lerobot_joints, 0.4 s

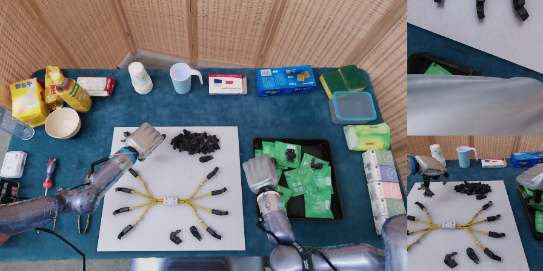R joints 48 -87 13 -114 -21 78 -86, 383 -195 76, -1 1 -100, 93 37 0, 9, tips -20 94 110, -37 109 134, -48 81 99, -53 75 77, -67 75 62. L joints -59 -84 -13 -81 40 33 59, 481 155 56, 3 5 -100, 77 -64 0, 60, tips 1 79 132, 15 131 149, 21 86 90, 34 80 75, 51 84 68. Camera 222 -29 840, 37 1 -93, 1 -100 0
{"right_j1.pos": 48.4, "right_j2.pos": -87.0, "right_j3.pos": 12.8, "right_j4.pos": -113.9, "right_j5.pos": -21.1, "right_j6.pos": 78.4, "right_j7.pos": -86.0, "right_grip.pos": 9, "right_thumb_x.pos": -20.3, "right_thumb_y.pos": 94.2, "right_thumb_z.pos": 109.5, "right_index_x.pos": -37.5, "right_index_y.pos": 108.9, "right_index_z.pos": 134.4, "right_middle_x.pos": -48.0, "right_middle_y.pos": 80.8, "right_middle_z.pos": 98.7, "right_ring_x.pos": -53.2, "right_ring_y.pos": 75.3, "right_ring_z.pos": 77.3, "right_little_x.pos": -67.2, "right_little_y.pos": 75.3, "right_little_z.pos": 62.1, "left_j1.pos": -59.2, "left_j2.pos": -84.1, "left_j3.pos": -13.3, "left_j4.pos": -81.4, "left_j5.pos": 40.2, "left_j6.pos": 33.3, "left_j7.pos": 59.1, "left_grip.pos": 58, "left_thumb_x.pos": 0.7, "left_thumb_y.pos": 79.5, "left_thumb_z.pos": 132.5, "left_index_x.pos": 15.1, "left_index_y.pos": 130.8, "left_index_z.pos": 148.9, "left_middle_x.pos": 21.0, "left_middle_y.pos": 85.7, "left_middle_z.pos": 90.0, "left_ring_x.pos": 34.0, "left_ring_y.pos": 79.6, "left_ring_z.pos": 75.2, "left_little_x.pos": 50.9, "left_little_y.pos": 83.6, "left_little_z.pos": 68.4}

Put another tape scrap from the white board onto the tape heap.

{"right_j1.pos": 54.8, "right_j2.pos": -92.3, "right_j3.pos": 16.1, "right_j4.pos": -108.5, "right_j5.pos": -16.1, "right_j6.pos": 78.0, "right_j7.pos": -88.6, "right_grip.pos": 1, "right_thumb_x.pos": -20.3, "right_thumb_y.pos": 94.2, "right_thumb_z.pos": 109.6, "right_index_x.pos": -37.5, "right_index_y.pos": 108.9, "right_index_z.pos": 134.4, "right_middle_x.pos": -48.0, "right_middle_y.pos": 80.8, "right_middle_z.pos": 98.7, "right_ring_x.pos": -53.2, "right_ring_y.pos": 75.3, "right_ring_z.pos": 77.3, "right_little_x.pos": -67.2, "right_little_y.pos": 75.3, "right_little_z.pos": 62.1, "left_j1.pos": -55.3, "left_j2.pos": -83.6, "left_j3.pos": -13.9, "left_j4.pos": -79.3, "left_j5.pos": 38.6, "left_j6.pos": 33.5, "left_j7.pos": 55.7, "left_grip.pos": 56, "left_thumb_x.pos": 0.7, "left_thumb_y.pos": 79.4, "left_thumb_z.pos": 132.5, "left_index_x.pos": 15.1, "left_index_y.pos": 130.9, "left_index_z.pos": 148.9, "left_middle_x.pos": 21.0, "left_middle_y.pos": 85.7, "left_middle_z.pos": 90.0, "left_ring_x.pos": 34.0, "left_ring_y.pos": 79.6, "left_ring_z.pos": 75.2, "left_little_x.pos": 50.9, "left_little_y.pos": 83.6, "left_little_z.pos": 68.4}
